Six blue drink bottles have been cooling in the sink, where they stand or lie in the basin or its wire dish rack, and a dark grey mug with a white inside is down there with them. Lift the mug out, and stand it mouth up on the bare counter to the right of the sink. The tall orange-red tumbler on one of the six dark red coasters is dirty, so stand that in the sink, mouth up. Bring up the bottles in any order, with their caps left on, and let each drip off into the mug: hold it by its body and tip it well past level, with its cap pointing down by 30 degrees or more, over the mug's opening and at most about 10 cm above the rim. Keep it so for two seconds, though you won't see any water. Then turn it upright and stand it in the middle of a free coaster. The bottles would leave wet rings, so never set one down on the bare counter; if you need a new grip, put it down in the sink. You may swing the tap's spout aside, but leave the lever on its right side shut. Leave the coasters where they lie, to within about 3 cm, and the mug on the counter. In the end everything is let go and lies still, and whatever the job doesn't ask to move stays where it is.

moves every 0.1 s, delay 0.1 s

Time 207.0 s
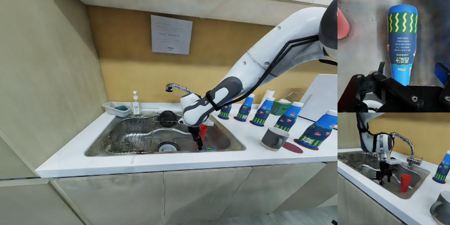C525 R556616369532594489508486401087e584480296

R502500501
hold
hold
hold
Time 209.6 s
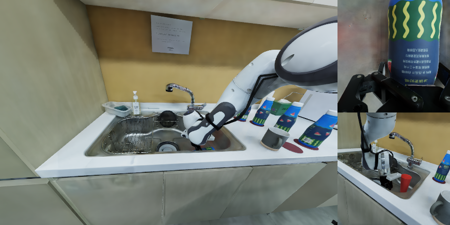C525 R563641368535593492507488401087e582493303

R499500502
R499500502
hold
hold
hold
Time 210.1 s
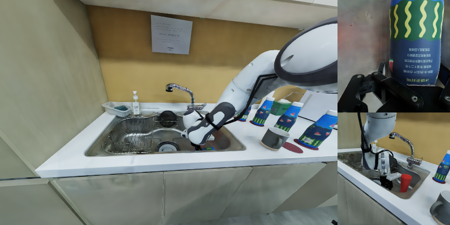C525 R563641369535593492507489401087e582493304

R501500500500500500460
R500500500500500500460
R500500500500500500460
R500500500500500500460
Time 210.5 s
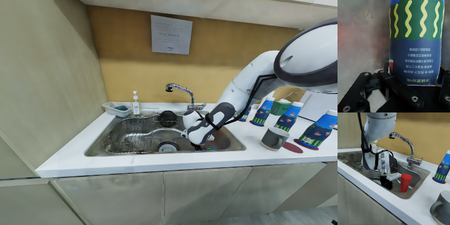C525 R563641369535593492507489401068e582493304

R500500499500500500460
R500500499500500500460
R501480500499501499460
R502459500498502497490
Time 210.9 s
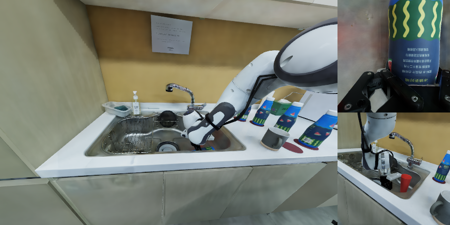C525 R563641369535593492507489401067e582493303

R505439501497505494490
R505423500495507492490
R507416498494510491490
R508417495493512490490
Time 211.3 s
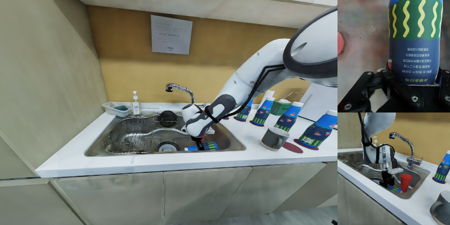C525 R566626372541590488501487401067e582488300

R513421491492513490490
R517425488492515490490
R523429484492517491490
R528432481493518491490
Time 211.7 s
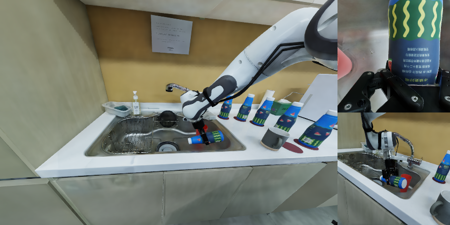C525 R570607372549585479488483402067e582482297

R532436477494519493490
R534439474494519494490
R537442470495520495490
R540444468495520496490
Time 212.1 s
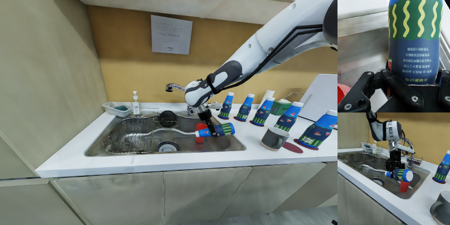C525 R582588367552578465467481408067e584477293

R542446466495521497490
R543448464495521498490
R544450462495522499490
R544452461496522499490
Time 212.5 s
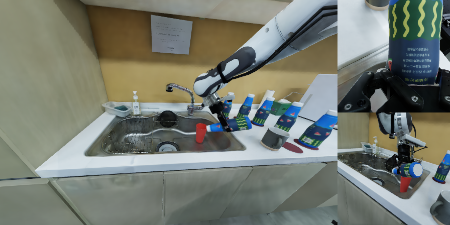C525 R594576362549574454450481415067e588472290

R544454460496522499490
R543455460496522499490
R539460462496520500490
R535464464496519500490
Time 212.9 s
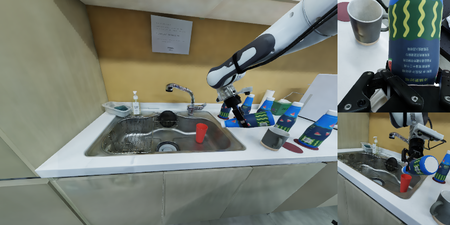C525 R610564355542571443433481428067e594468287

R529469467496517500490
R527472468496516500490
R527473469496516500490
R525475471496516501490
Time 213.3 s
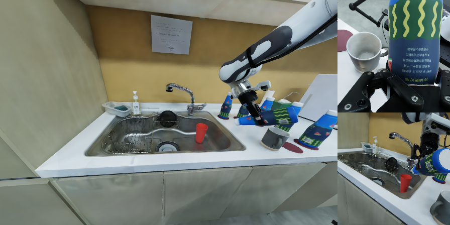C525 R624555348534567434420483442067e599465284

R526475471496517501490
R528475472496517501490
R527476474496517500490
R528476475496517500490
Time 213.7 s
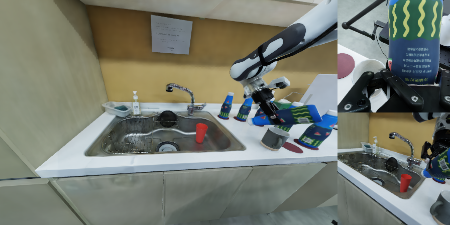C525 R636550341526563427412484455067e603465283

R527477475496517500490
R526479477496516500490
R514484484497512502490
R511487487497511502490
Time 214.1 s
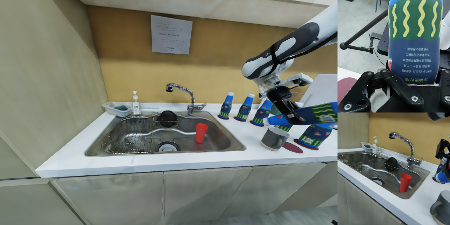C525 R646546335518560422406486467067e606465283

R507489489497510502490
R507490490497510502490
R507491491497509502490
R505492492497508502490
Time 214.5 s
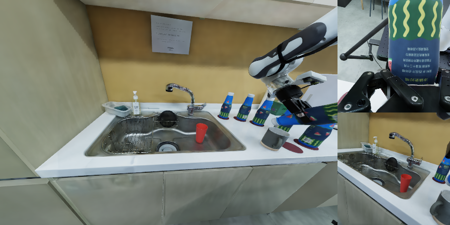C525 R652543332513558420404488476067e609465283

R503493493498507503490
R501493494498507503490
R501493495498506503490
R499493496498506503490
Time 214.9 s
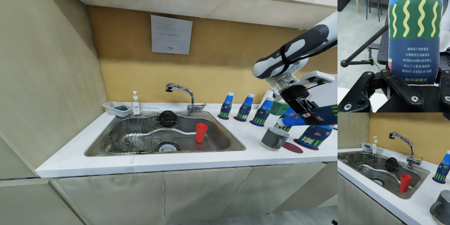C525 R655543330511557418403489480067e610466284

R498494496499505503490
R498494496499505503490
R496494497499505504490
R495494498499504504490
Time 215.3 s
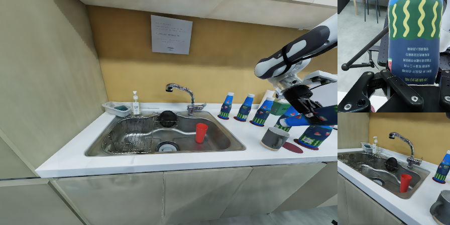C525 R656542329509556418402490482067e611466284

R494495499499503504490
R493496499499503504490
R492496499499503504490
R492496499499503504490
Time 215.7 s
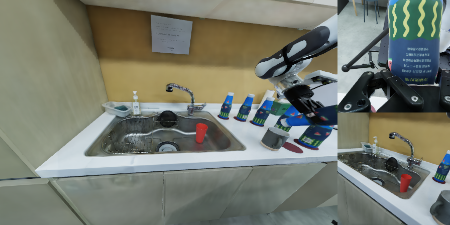C525 R656542329508555417402489484067e611467285

R494496499500502504490
R497497500500501503490
R498499500
hold
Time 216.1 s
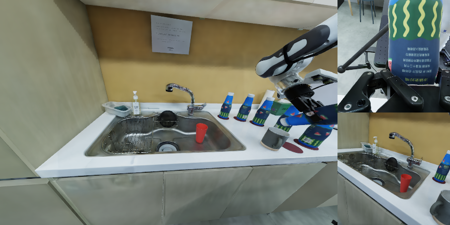C525 R655540329504555417402487486067e612467285

hold
hold
hold
hold
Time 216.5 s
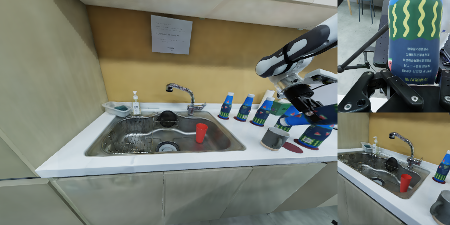C525 R655541329504555417402487486067e612467285

hold
R502499499
hold
hold
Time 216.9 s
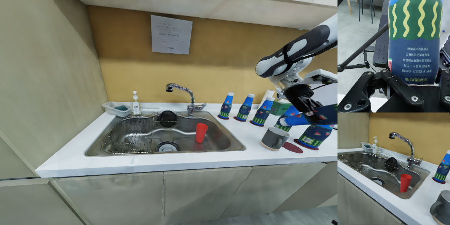C525 R655541329504555417402486486067e612467285

hold
hold
hold
hold
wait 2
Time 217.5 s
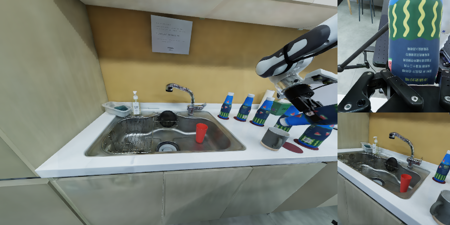C525 R655541329504555417402486486067e612467285

hold
hold
hold
hold
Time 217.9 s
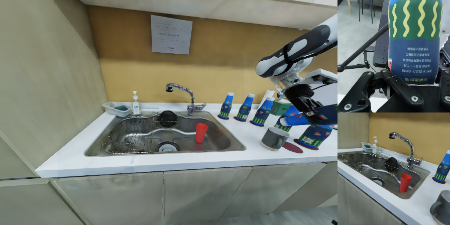C525 R655541329504555417402486486067e612467285

hold
hold
hold
hold
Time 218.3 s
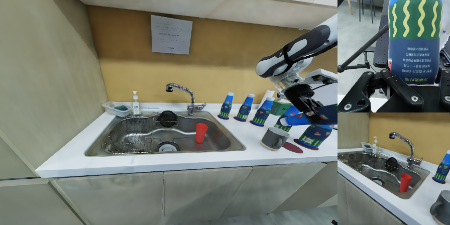C525 R655541329504555417402486486067e612467285

hold
hold
hold
hold
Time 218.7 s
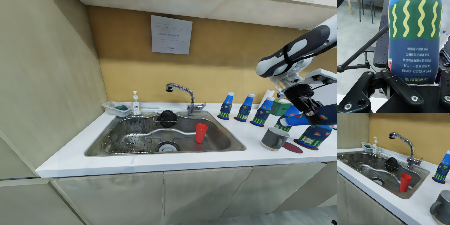C525 R655541329504555417402486486067e612467285

hold
hold
hold
hold
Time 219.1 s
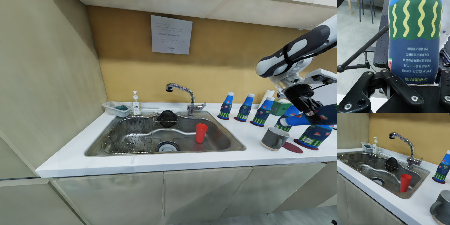C525 R655541329504555417402486486067e612467285

hold
R501500501503500501490
R502501502505500502490
R505503505512500506490
R508505508519500510490
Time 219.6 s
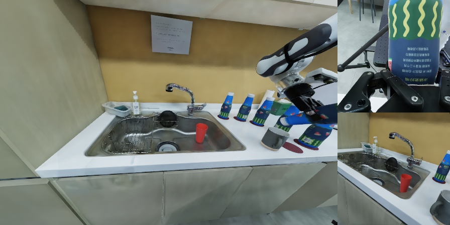C525 R655540329505556418402486484067e612466284

R510507509524500513490
R510507508527501515490
R508507507527501515490
R506508507527502515490
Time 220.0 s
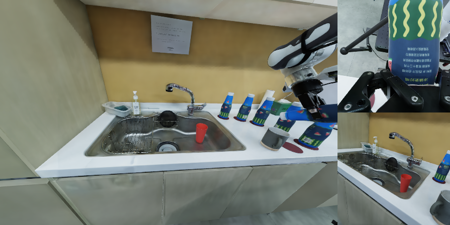C525 R659541333499572431405479479067e614462278

R505509507527502515490
R505510508527502515490
R506510509528501514490
R506509509528502514490
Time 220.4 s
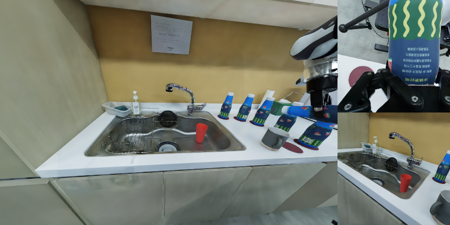C525 R663541336488586451408472472067e615457269

R505508510528502513490
R505508510528502513490
R505508511528502512490
R505508511528502512490
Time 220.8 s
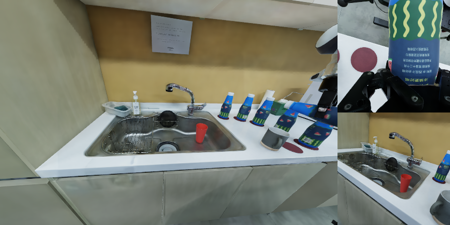C525 R665543340475594477413468463067e616453260

R506507511528503512490
R506507511528503512490
R507507512528503511490
R508507512528503511490
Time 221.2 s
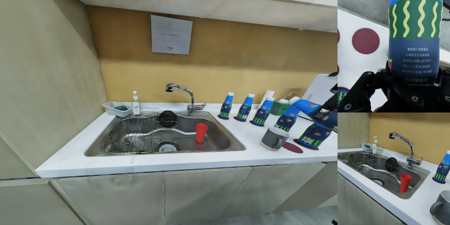C525 R667544343465594498416468455067e616451255

R508507513529504511490
R509507513529504510490
R510508513529505510490
R511508513529506510490
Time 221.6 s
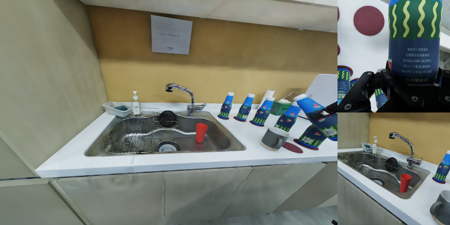C525 R669546347453585525420472446067e617451252

R511508513528506509490
R513509513528506509490
R514511514528506508490
R516514514527506508490
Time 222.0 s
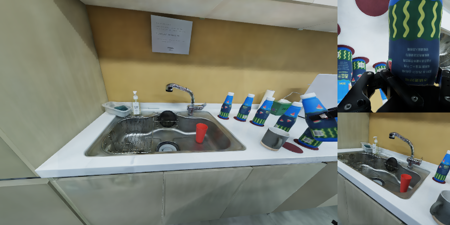C525 R669547350446569548422480441067e620451252

R516515513527507509490
R515515513527506509490
R515514512527506509490
R515515511527507509490
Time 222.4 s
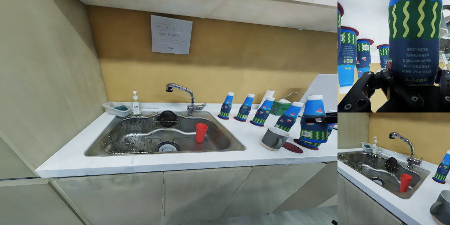C525 R671551354443552564421488440067e624453254

R515522510524507508490
R514527508521506507490
R513529507517506505490
R512527507513505504490
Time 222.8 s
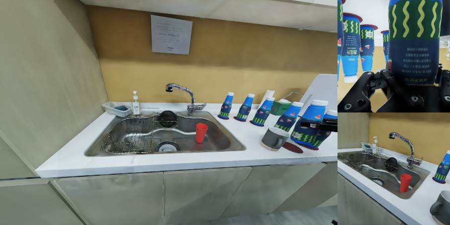C525 R672557356442530576420497440067e631458260

R512520506510505504490
R512515505507504503490
R513512504505504502490
R514510504503504501490
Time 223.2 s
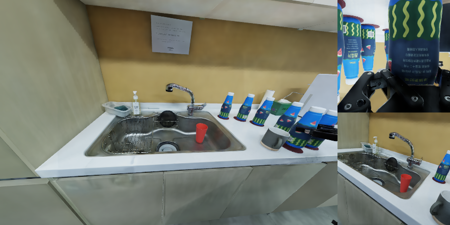C525 R671562356443524578419499441067e635462264

R513509504502504501490
R513510504502504501490
R513511504502504502490
R513511503502504502490
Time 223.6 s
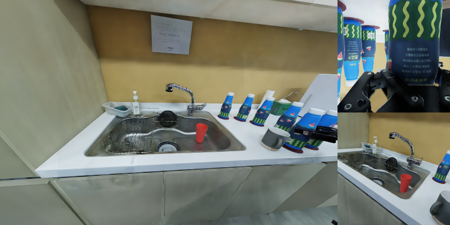C525 R671565357443523579419499441067e637463265

R514509503502504502490
R514507503502503501490
R513504503502503501490
R513503503502503501490
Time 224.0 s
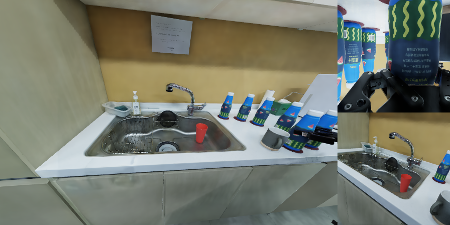C525 R672566357443523579419499441067e637464265

R512502503502503502490
R512503503502503502490
R511503502501503502490
R508503502
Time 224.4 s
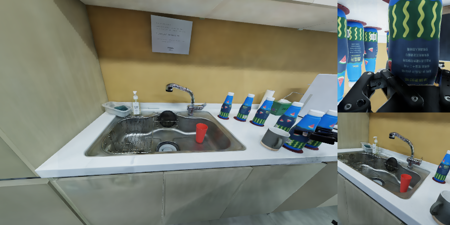C525 R674567357444522580418499443067e638465266

R504502501
hold
hold
R499498500
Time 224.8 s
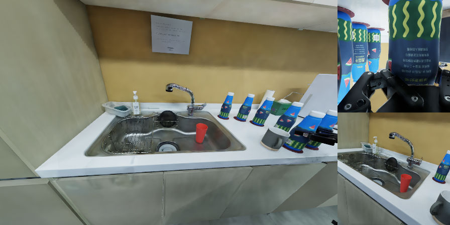C525 R675568357445521581417499444067e640466266

R499498500
hold
hold
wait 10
R498501499
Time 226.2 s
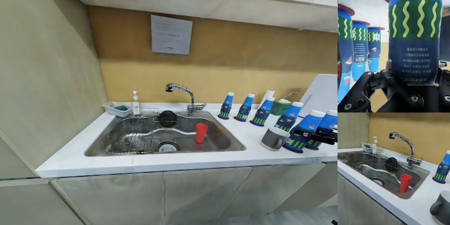C525 R675567358445521581417499444067e640465266

R498504499
R499507499
R499510499
R500512500
R501514501
R502513501
